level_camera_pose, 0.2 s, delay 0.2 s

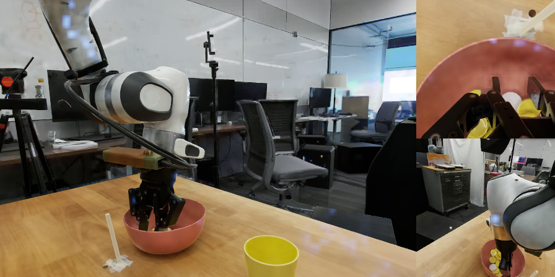R -124 274 500, -13 97 -21, -85 0 52, 40. Camera 296, 0 14 99, 100 2 0
R469568375487597479415500552040

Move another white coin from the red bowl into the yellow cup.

R471570378486597478415500552040
